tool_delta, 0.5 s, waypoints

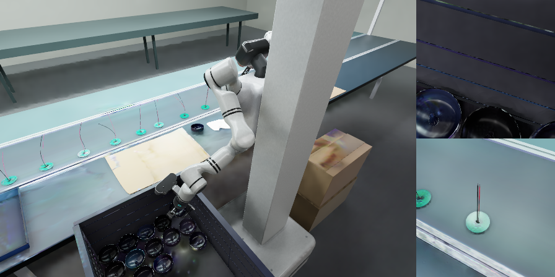R 188 601 1378, -46 87 20, 40 0 91, 13. L -156 869 603, -35 91 24, 56 0 83, 3. Camera 790, 0 60 80, 100 0 0

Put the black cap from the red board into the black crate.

R500500500500500500501 L492503518500500500497
